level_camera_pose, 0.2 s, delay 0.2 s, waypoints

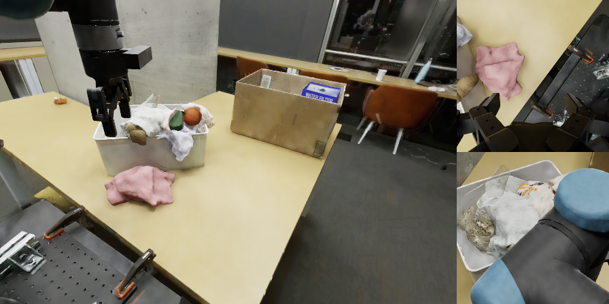R -226 233 453, 1 100 1, 4 1 -100, 85. Camera 549, 4 54 84, 100 -7 0
R443558363501600501504501400085

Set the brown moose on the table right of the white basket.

R444564379501600501463501407085
